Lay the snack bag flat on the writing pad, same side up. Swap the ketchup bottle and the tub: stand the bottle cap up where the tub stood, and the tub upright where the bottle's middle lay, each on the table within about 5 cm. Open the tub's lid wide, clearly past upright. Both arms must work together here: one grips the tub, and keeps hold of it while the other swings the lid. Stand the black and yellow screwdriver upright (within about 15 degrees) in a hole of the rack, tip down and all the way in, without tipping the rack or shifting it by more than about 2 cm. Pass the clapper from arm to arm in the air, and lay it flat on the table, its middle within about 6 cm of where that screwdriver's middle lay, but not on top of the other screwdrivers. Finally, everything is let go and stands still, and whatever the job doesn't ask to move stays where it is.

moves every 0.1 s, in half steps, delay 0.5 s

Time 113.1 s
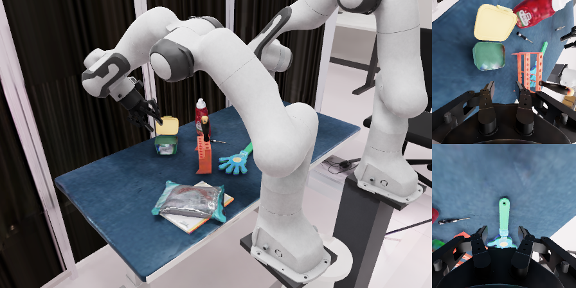C530 R539662566482591462589498454058e606527519 L442650542560580499580440497040e483555464

R504514499
R503510497
R503506497
R503506497
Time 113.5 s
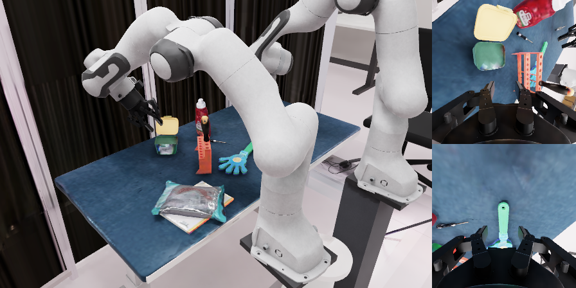C530 R540664567482591462588498453058e605528520 L442650542560580499580440497040e483555464

R503506497
R503506497
R503504497
hold
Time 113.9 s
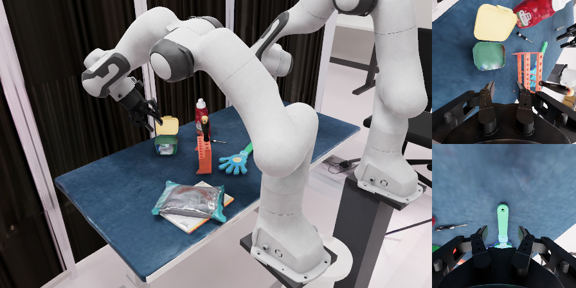C530 R540665567482591463588498453058e604528520 L442650542560580499580440497040e483555464

hold
hold
hold
R497522497
